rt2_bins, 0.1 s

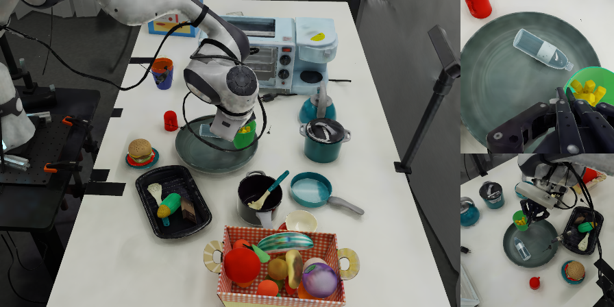R 648 -10 104, -8 53 -85, 93 34 12, 5. Camera 666 -1040 975, -1 73 -68, 100 2 1

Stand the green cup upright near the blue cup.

0 128 128 129 128 129 127 255
